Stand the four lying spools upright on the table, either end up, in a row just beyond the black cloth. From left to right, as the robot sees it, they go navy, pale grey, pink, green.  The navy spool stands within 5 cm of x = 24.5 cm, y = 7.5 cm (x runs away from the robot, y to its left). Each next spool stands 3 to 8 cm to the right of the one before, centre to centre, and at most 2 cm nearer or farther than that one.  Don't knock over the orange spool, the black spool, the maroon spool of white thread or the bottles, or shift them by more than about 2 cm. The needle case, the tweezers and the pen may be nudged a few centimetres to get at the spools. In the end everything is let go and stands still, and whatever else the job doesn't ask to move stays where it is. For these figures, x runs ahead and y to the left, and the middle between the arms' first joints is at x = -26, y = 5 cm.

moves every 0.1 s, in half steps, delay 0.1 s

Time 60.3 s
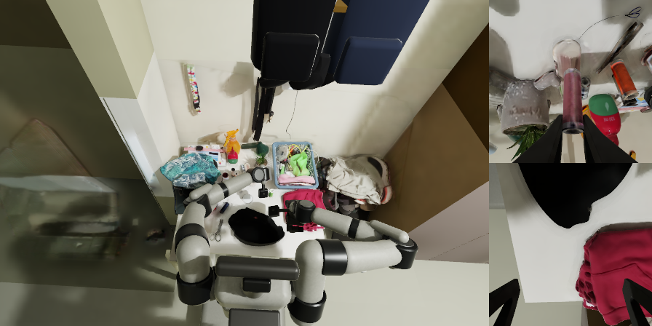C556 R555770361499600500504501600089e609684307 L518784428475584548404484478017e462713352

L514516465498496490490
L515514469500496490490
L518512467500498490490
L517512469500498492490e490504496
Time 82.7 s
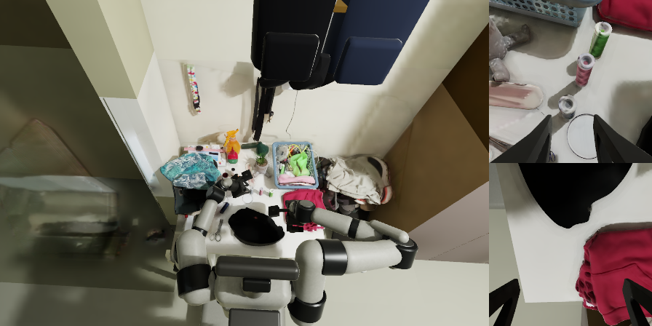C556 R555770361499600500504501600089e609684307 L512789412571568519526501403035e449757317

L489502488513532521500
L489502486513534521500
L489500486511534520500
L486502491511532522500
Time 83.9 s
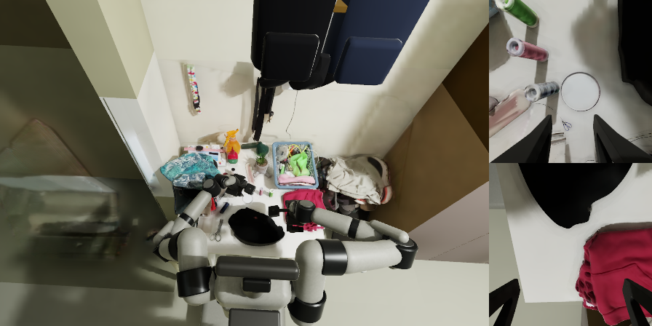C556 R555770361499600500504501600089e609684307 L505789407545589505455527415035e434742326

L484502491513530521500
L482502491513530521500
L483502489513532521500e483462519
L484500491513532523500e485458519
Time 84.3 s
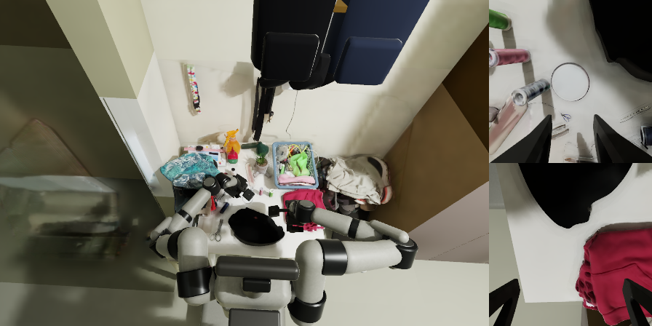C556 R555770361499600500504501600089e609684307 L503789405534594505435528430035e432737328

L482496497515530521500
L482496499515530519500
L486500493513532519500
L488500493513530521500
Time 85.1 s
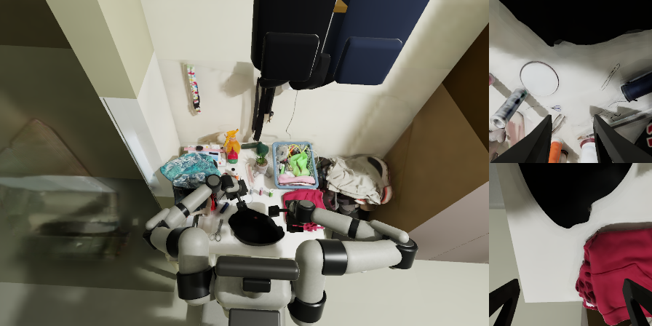C556 R555770361499600500504501600089e609684307 L497790402510598515406515470035e428727332

L483500485515534513500e482470499
L473502483515534513500
L469506481515534511500
L469510475513536511500
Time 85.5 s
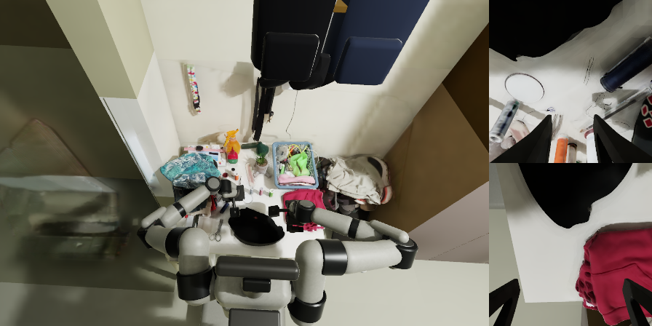C556 R555770361499600500504501600089e609684307 L493791399506597523400507494035e425723331

L467510476513536511500
L469512473513536511500
L469510473513534511500
L473514471510532510500
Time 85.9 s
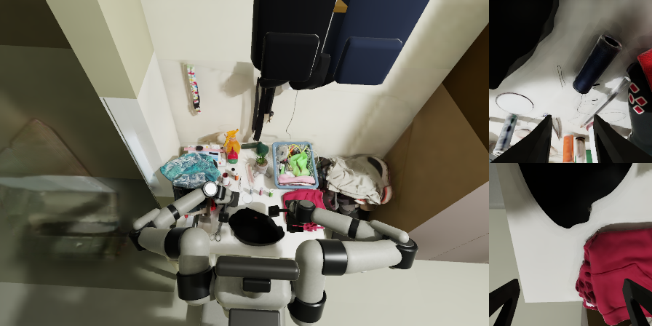C556 R555770361499600500504501600089e609684307 L486791396506594533402499520035e420719328

L475514473510530508500
L479510479508522506500
L485512483504518506500
L491512486504516504500
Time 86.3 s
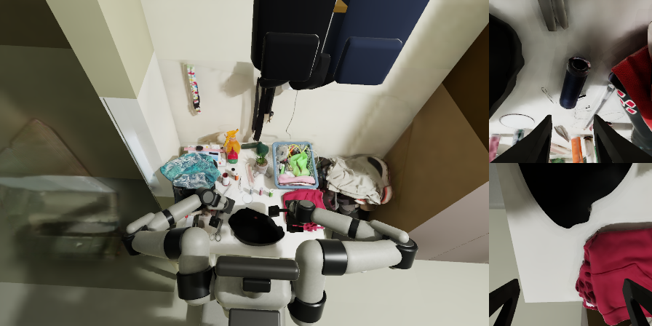C556 R555770361499600500504501600089e609684307 L482793393508592538408492537035e416718324

L495510488504516502500
L493510488504514502500
L496508490504510502500
L500510490502510500500
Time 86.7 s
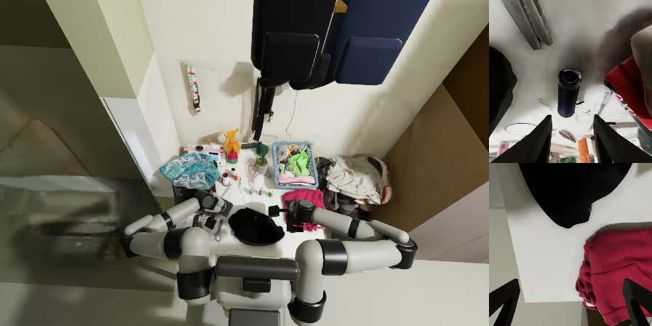C556 R555770361499600500504501600089e609684307 L480795391510591541412489546035e414717322

L502512492504512498500
L500508496502508498500
L500504494
hold
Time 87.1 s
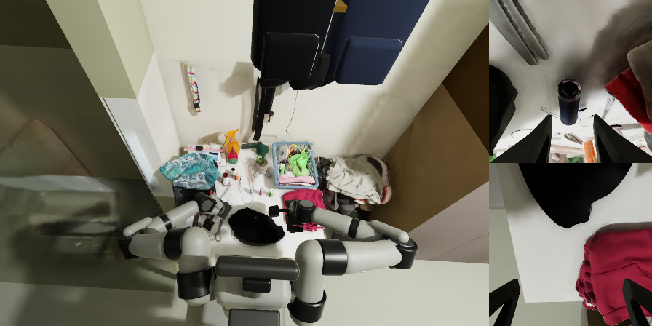C556 R555770361499600500504501600089e609684307 L480797390513590541415489551035e414717321

hold
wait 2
L504506500500500500496
L504512500500502500500
L504508502
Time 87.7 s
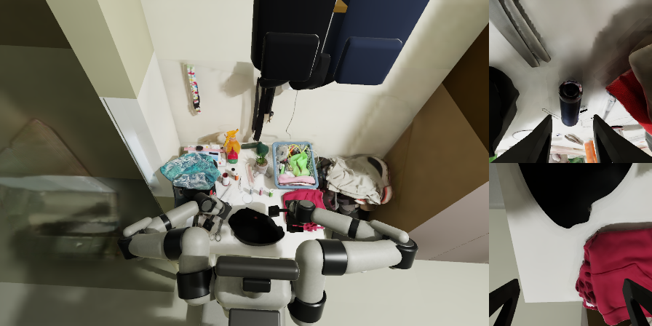C556 R555770361499600500504501600089e609684307 L480797390513590541415489551034e414718321

L506510500
L502514500
L502514498
L502514498
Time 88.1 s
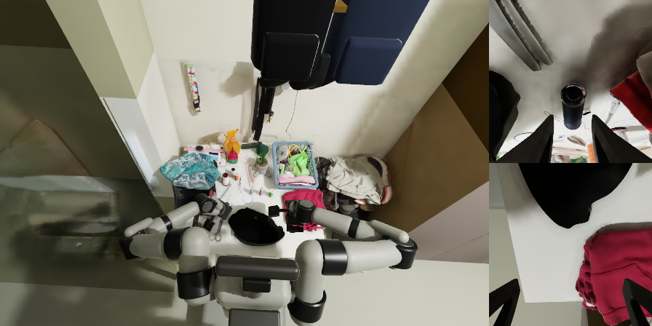C556 R555770361499600500504501600089e609684307 L480799390514590541415489552032e414719321

L502514500
L500512500
L502514498
L500514500
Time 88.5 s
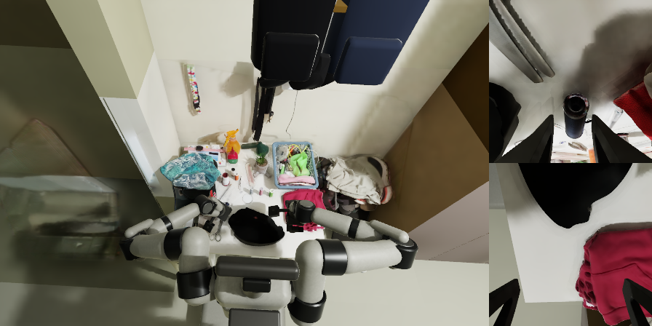C556 R555770361499600500504501600089e609684307 L480801389514590541415489552032e414720321

L502512500
L504512498
L502514500
L502512498e502496506
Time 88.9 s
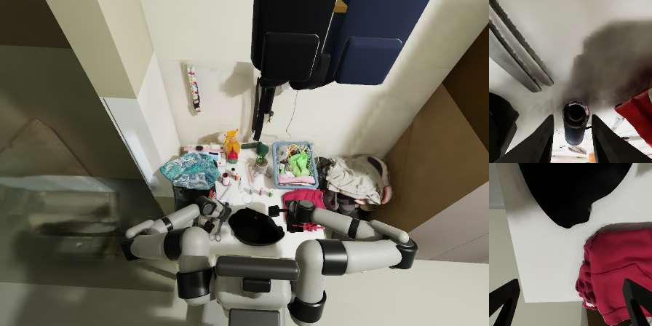C556 R555770361499600500504501600089e609684307 L480803389514590541415489552032e415720320

L500512498e502494506
L500500500
L500500500
hold
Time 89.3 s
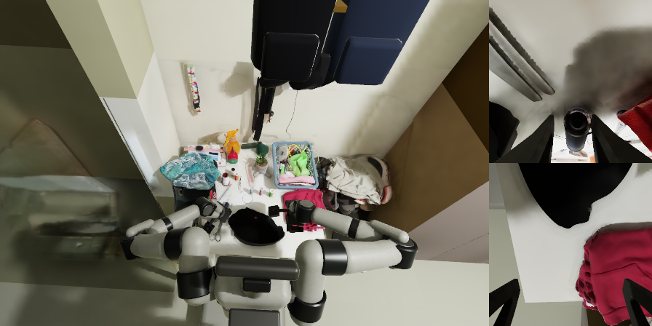C556 R555770361499600500504501600089e609684307 L480804389514590541416489553032e415720321

hold
L498502502500500500495
L496502506500500500495
L496502504500498500493
L494504504
L494502504502498502490
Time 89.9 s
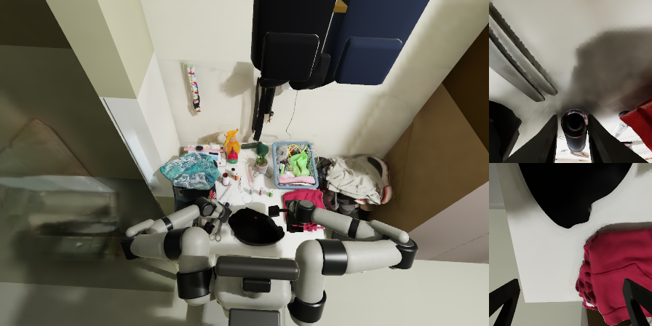C556 R555770361499600500504501600089e609684307 L480804389515590541416490553025e415719321

L494500506502498502490
L496500506502498502490
L496500506502500502495
L496500504500500502495
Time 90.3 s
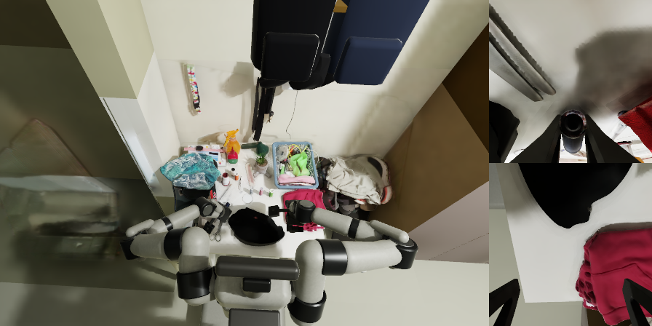C556 R555770361499600500504501600089e609684307 L480804389515590541416490553020e415719321

L498494502500500500495
L500488500500500500505
L504472496
L504460494
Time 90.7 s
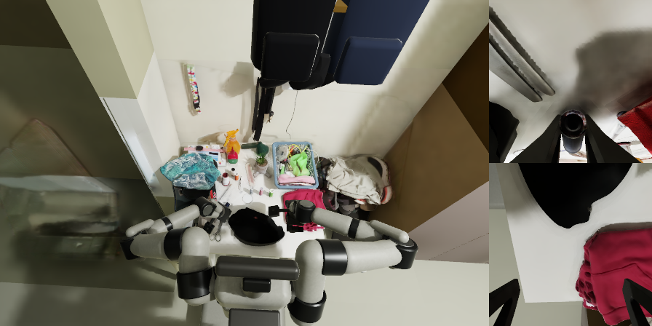C556 R555770361499600500504501600089e609684307 L479804389514590541415490552020e415719321

L506458496
L504466498
L500482496e496480504
L502492498e498486504
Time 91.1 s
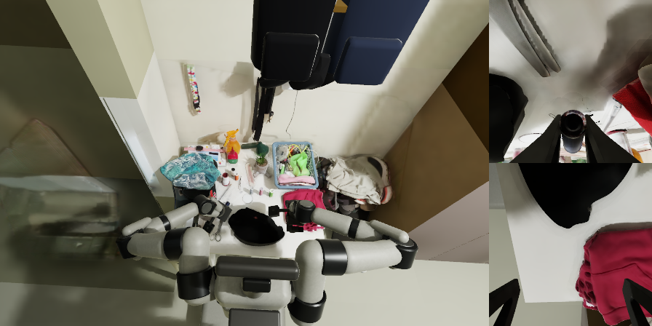C556 R555770361499600500504501600089e609684307 L480798388514590540415490552020e413715321

L502496500
L504496500
L504498498
L504498498
L502498498
L502500498
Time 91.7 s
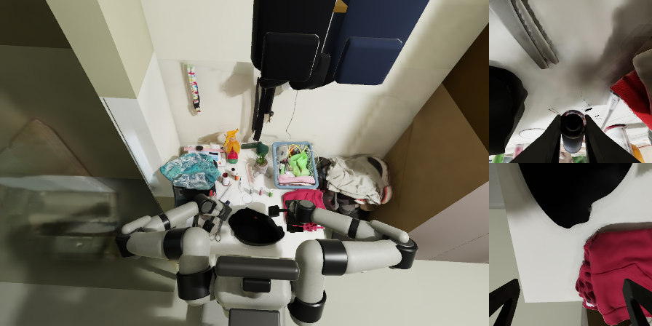C556 R555770361499600500504501600089e609684307 L480796388514590541415490552020e413714321

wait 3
L502492500500496498500
L504486498498494498500
L506482502494488490500
L510480508491482484500
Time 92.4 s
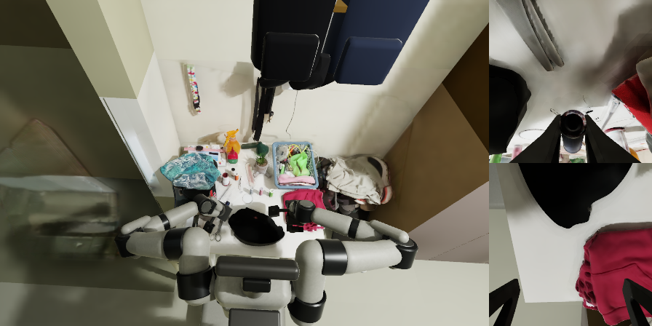C556 R555770361499600500504501600089e609684307 L481796386514591539413493549020e413713321

L507484514489474482500
L507492514487472481500
L507496514485470481500
L505496516485470481500
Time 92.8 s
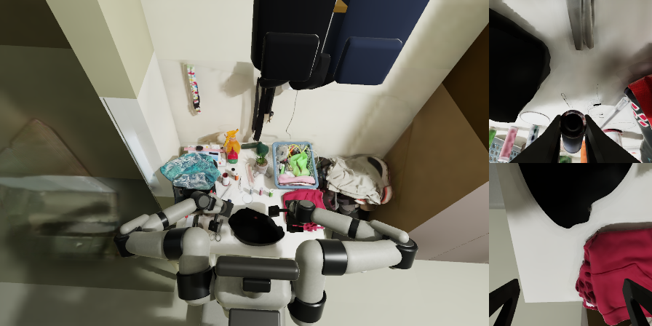C556 R555770361499600500504501600089e609684307 L484793388521592534406509534020e413713321

L511498512485472479500
L513498511485470479500
L511498514485470479500
L513496513487472479500
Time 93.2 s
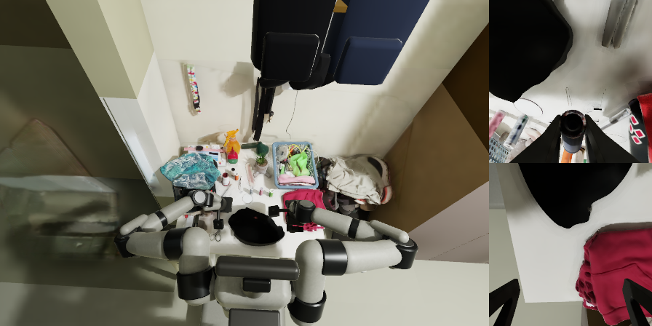C556 R555770361499600500504501600089e609684307 L485792389528592528404525511020e413714321

L511496514487472479500
L511496512485470479500
L509498514485470479500
L511496514485470479500
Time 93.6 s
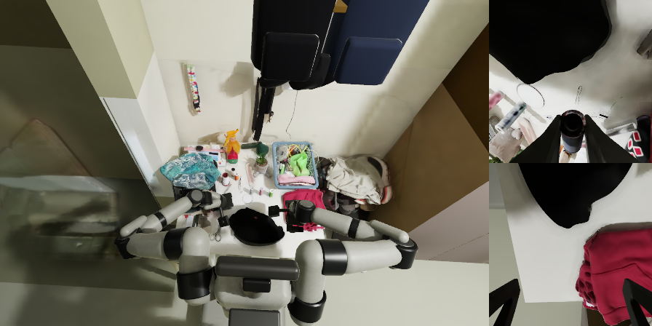C556 R555770361499600500504501600089e609684307 L488792391536590524409540488020e413715321

L511496514485470479500
L511496514485472479500
L509496514485472479500
L511496514487470479500
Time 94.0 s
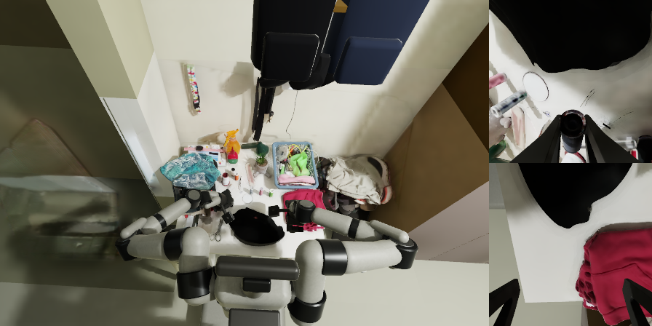C556 R555770361499600500504501600089e609684307 L490791392545587522421550465020e413717320

L513496513487470479500
L515494513487472477500e502504500
L515490515487472475500e502504500
L515494513487470477500
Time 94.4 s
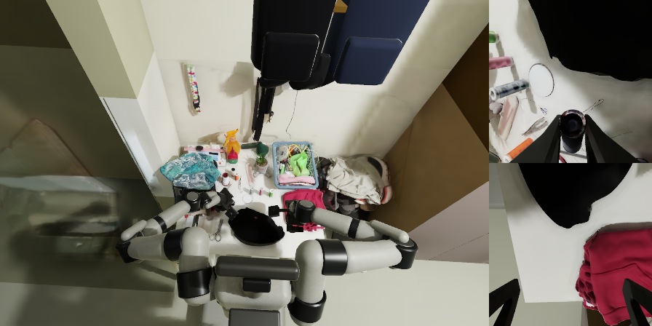C556 R555770361499600500504501600089e609684307 L492792394552582523438555443020e413719319

L515494513487470477500
L517494511487472477500
L517490515487470477500
L517486517489470476500
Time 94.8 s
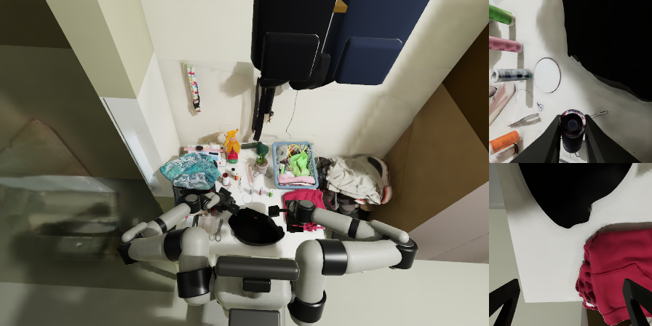C556 R555770361499600500504501600089e609684307 L493792395558578525460553425020e413721318

L519486515489470474500
L517488515489470474500
L517488517489470476500
L517488517489470476500
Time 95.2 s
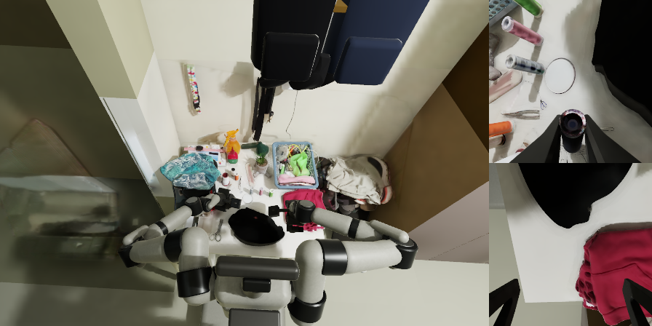C556 R555770361499600500504501600089e609684307 L495792397563572530485549414020e413724316

L517486517489470476500
L517486515489470476500
L517486515489470476500
L515488517489470476500
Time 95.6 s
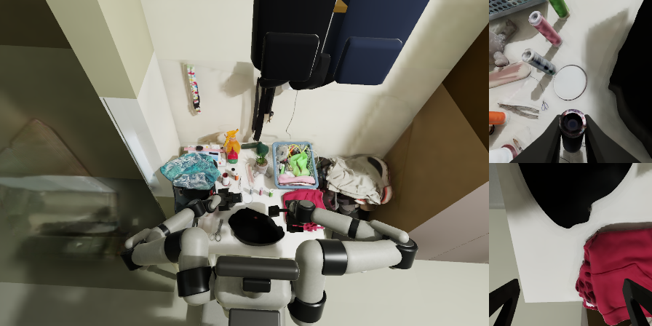C556 R555770361499600500504501600089e609684307 L498791399567565536511539409020e415728315

L513488517489470476500
L513488517489470476500
L515488519489470476500
L515488525489470476500
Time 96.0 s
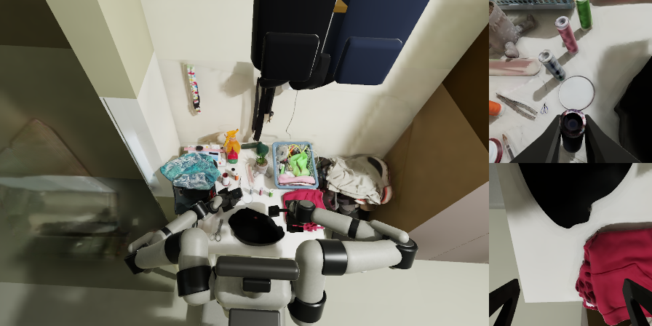C556 R555770361499600500504501600089e609684307 L500790401568559543535525410020e417733313

L516488539491474472500
L514490547493478472500
L508496540497484482500
L507500532497488486500
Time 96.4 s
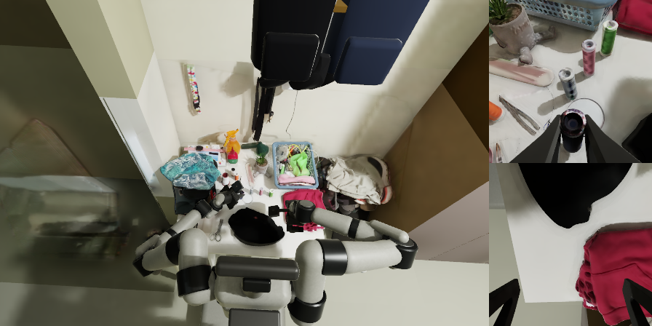C556 R555770361499600500504501600089e609684307 L504789406571551549551511414020e422740313

L505498532499488486500
L501498532499488488500
L503498526500492490500
L501498524500492490500
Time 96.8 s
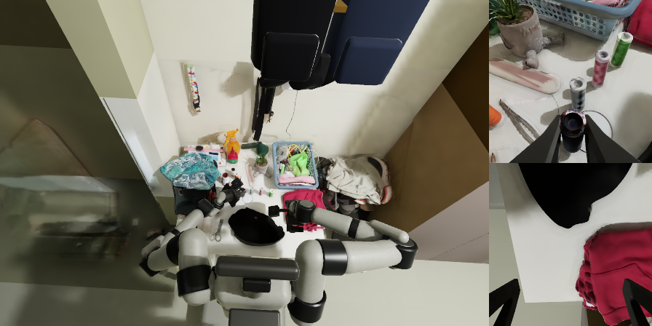C556 R555770361499600500504501600089e609684307 L506790411572547551556504417020e425743314

L499496520502494494500
L501500514502496494500
L499504514500496496500
L499508512500496496500
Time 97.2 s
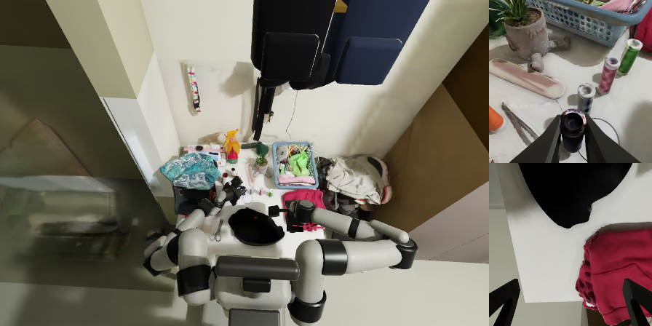C556 R555770361499600500504501600089e609684307 L506791413572545553558502419020e428745314

L499502512
L498496510
L496494508
L496494508
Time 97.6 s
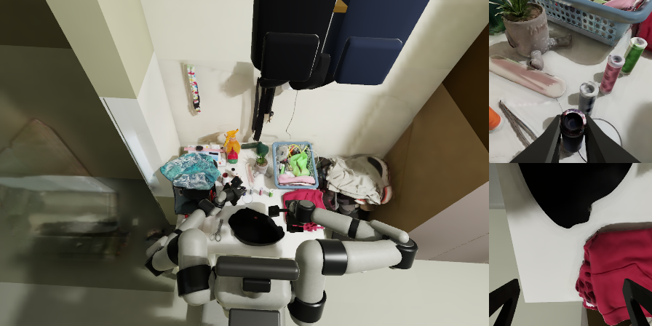C556 R555770361499600500504501600089e609684307 L507792414572544553559500419020e429746315

L496494508
L496494508
L498496504
hold
hold
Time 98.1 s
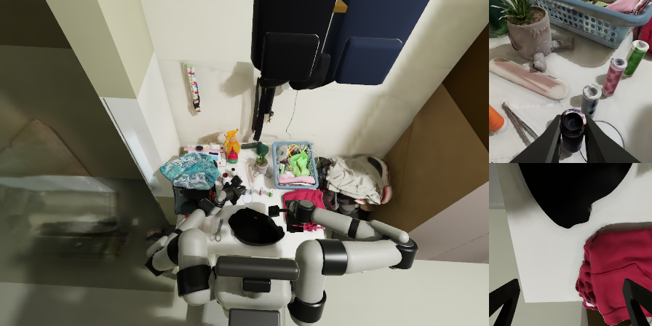C556 R555770361499600500504501600089e609684307 L506791414572543554560500420020e429746315

L494502504
L492504504
L490508502
L492508500
L494514500
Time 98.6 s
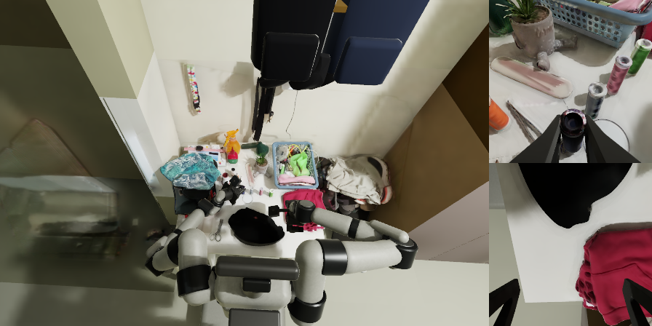C556 R555770361499600500504501600089e609684307 L505792415572543554560500420020e429746315

L498516500
L502516498
L500500500
L500500500500500500500
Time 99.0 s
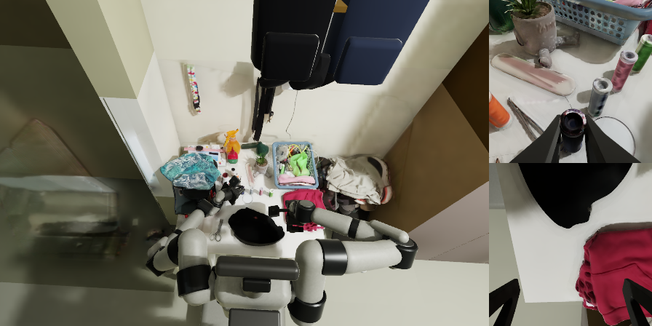C556 R555770361499600500504501600089e609684307 L505793416572542555560501420020e430747315

hold
hold
L500500498500500500519
L500500498500500500519
L500502498500500500513
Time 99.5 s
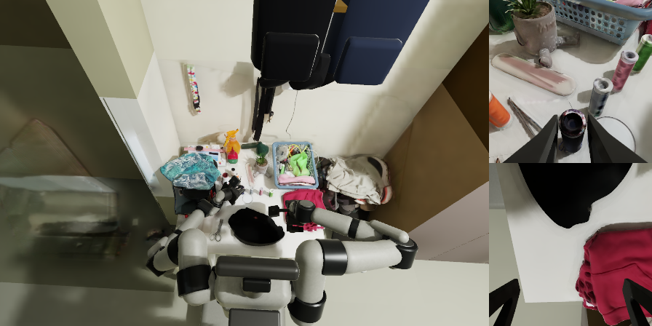C556 R555770361499600500504501600089e609684307 L505794416572542555560500420031e430747314

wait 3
L500490500
L498484498498500500500
L500456494490498500500
L506432494484494501500
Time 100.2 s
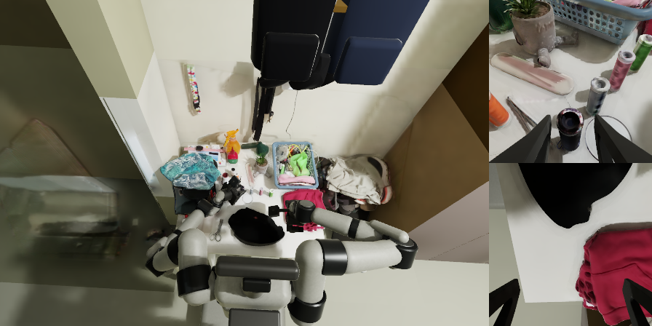C556 R555770361499600500504501600089e609684307 L505793414572544553560498420037e429746315

L512408497480492503500
L516396501478492505500
L506414500482498509500
L494438496489504513500
